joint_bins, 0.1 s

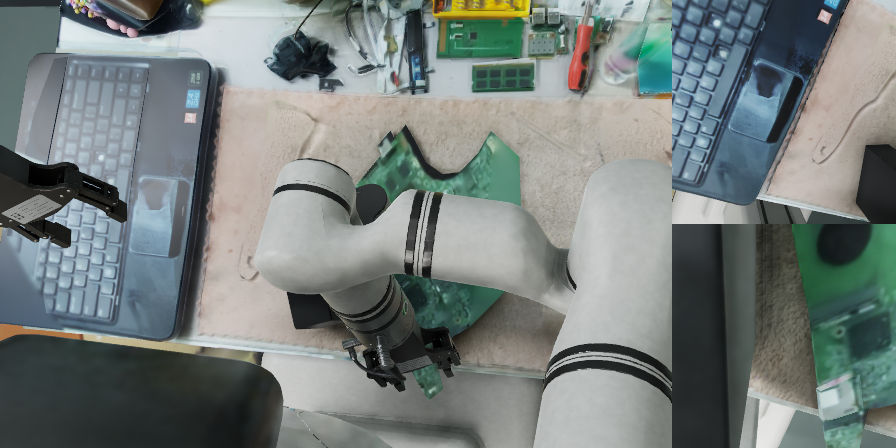R joints 56 111 -139 -95 -107 -104 247, 93 -105 43, -37 -16 -92, 37 -93 1, 46. L joints -41 -65 97 100 72 108 -254, 211 189 230, -26 -32 -91, 37 -90 21, 62. Camera 154 -196 861, 10 23 -97, 8 -97 -22

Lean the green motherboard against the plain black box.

127 128 127 129 127 129 127 188 128 128 128 128 128 128 128 255
